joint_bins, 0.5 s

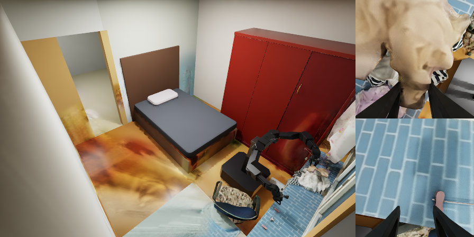R joints -75 69 56 -54 -81 27 68, 632 -592 88, 58 10 -81, 16 -99 -1, 48. L joints 107 -28 -92 76 101 -13 -68, 664 54 180, 29 -42 -86, -88 -47 -7, 38. Torso joints 180. Base. Camera 666 -1974 1852, -62 50 -61, 63 78 0

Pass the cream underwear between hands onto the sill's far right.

134 136 123 80 114 118 123 164 128 128 127 128 128 128 129 0 128 128 128 128
